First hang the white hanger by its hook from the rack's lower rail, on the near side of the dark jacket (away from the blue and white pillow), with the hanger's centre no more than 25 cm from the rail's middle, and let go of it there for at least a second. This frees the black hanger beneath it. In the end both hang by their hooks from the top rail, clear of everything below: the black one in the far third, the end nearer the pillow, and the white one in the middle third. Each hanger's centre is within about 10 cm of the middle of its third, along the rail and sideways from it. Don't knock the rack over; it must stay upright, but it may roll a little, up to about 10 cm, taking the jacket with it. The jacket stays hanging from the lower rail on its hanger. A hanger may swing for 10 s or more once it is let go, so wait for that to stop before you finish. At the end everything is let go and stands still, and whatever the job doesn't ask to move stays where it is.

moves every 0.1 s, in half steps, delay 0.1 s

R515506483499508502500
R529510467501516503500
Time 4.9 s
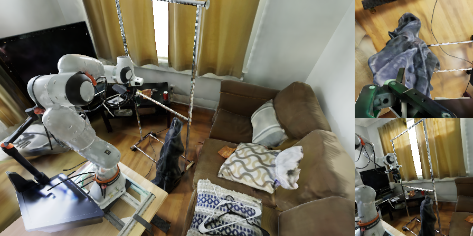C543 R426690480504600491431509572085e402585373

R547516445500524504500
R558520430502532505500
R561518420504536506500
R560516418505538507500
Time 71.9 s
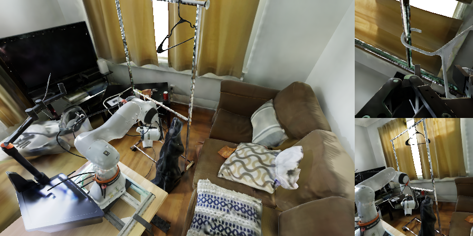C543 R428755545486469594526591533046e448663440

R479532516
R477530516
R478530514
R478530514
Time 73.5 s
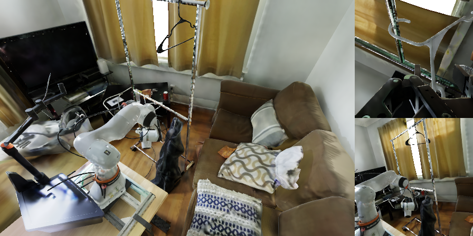C543 R424762548486469594526590534046e445671441

hold
hold
hold
hold
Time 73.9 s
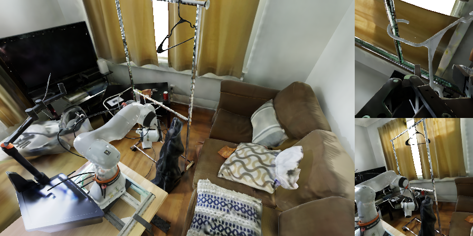C543 R425762548486469594527590534046e444671441

R491496514
R483494525
R476492540
R472490549
R470490552500500504500
R473492551
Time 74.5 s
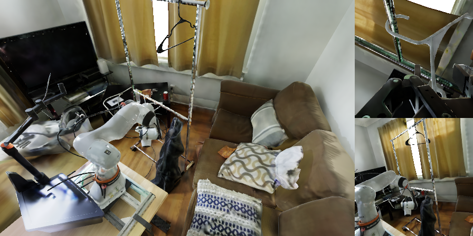C543 R422761553485470594528590533046e442671442

R478496550
R481498549
R490500535499502506500
R497502521499502506500
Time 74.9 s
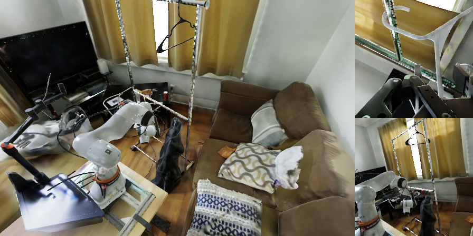C543 R417760560484470594528590533046e439672444

R502504510499502506500
R507504503499502506500
R507504503499502506460
R507504503499500506460
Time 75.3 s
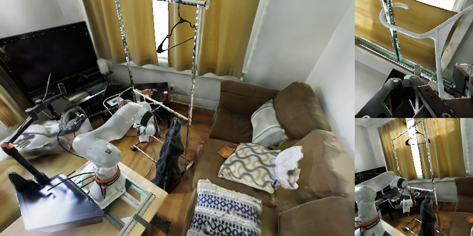C543 R417760562485470594528590533045e438672444

R505502503500500504460
R505500503501500503465
R504500500501500503474
R503500499502500501484
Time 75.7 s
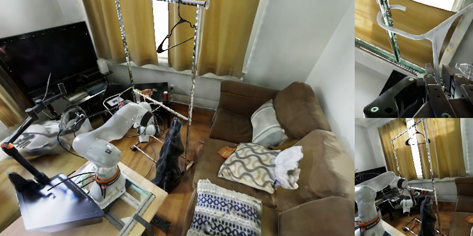C543 R417760562485470594526591533012e438673444

R503500499500500500493
R504500497500500500494
R502500496500500500494
hold
hold
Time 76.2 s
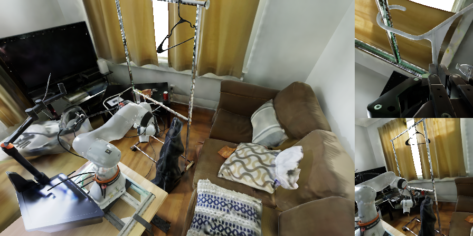C543 R418760562486470594525591533006e439673444

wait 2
R499478497
R499456497
R497434496
R494416495
R490428493
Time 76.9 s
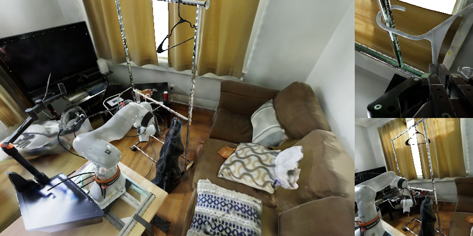C543 R419757563488469594524591533006e440672443

R488448492498496495494e514442494
R487470489496498494494e512458494
R488482488496498494494
R488488488498498495494
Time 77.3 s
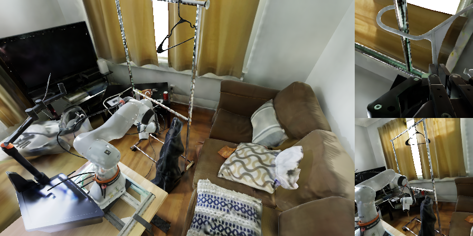C543 R419751563487469594523591533006e442666443

R489488490499498493494
R489486495498498495494
R495486497
R496490498
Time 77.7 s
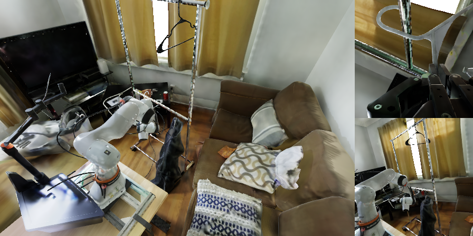C543 R418750562486470594525591533006e442665443

R500496500
hold
R502504501
R502506501
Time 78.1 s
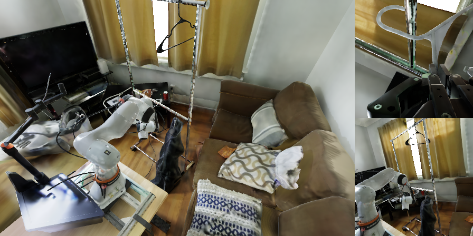C543 R417748562485470594526591532006e442662442

R502504501
R501504503
R501504503
R501504503
R501504503
R501504503
R492496485493492505494
R480490468486486511494
R467474449478478518494
R461454434472472522494
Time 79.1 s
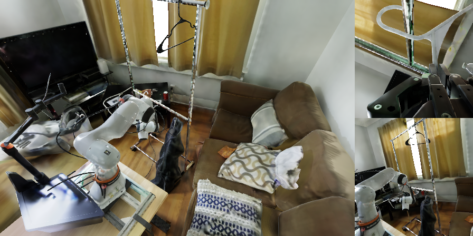C543 R416750560484473595523593530006e443660442

R454426420466470524494
R449406411463468527494
R448382402461468526494
R445368394459468525494
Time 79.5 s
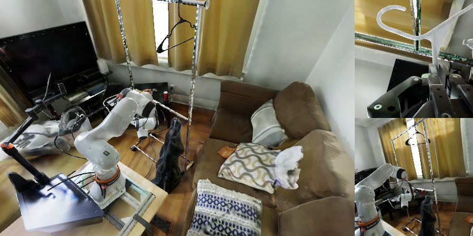C543 R409742551472486595506598517006e445643437

R459394414469478518494
R463388411470480517494
R461382410469480518494
R461366410471480519494
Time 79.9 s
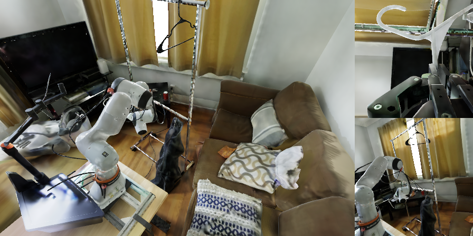C543 R404729542464496593497600503006e443624429

R465346412474482516494
R477378431481488511494
R484372437486490506494
R488366441488492507494
